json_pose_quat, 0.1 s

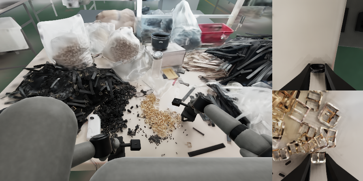R 496 -226 13, 10 14 -98, 83 -56 1, 22. L 290 127 14, 2 -20 -98, -100 -10 0, 22. Base. Camera 63 61 690, 70 0 -72, 0 -100 1
{"right": {"position": [0.496, -0.226, 0.013], "rotation": [0.038, -0.879, -0.469, -0.079], "gripper": 0.022}, "left": {"position": [0.290, 0.127, 0.014], "rotation": [0.068, 0.737, -0.668, 0.074], "gripper": 0.022}, "base": [0.000, 0.000, 0.000]}

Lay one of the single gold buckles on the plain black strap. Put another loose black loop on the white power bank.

{"right": {"position": [0.495, -0.226, 0.015], "rotation": [0.039, -0.881, -0.465, -0.075], "gripper": 0.014}, "left": {"position": [0.289, 0.127, 0.014], "rotation": [0.069, 0.737, -0.668, 0.074], "gripper": 0.012}}
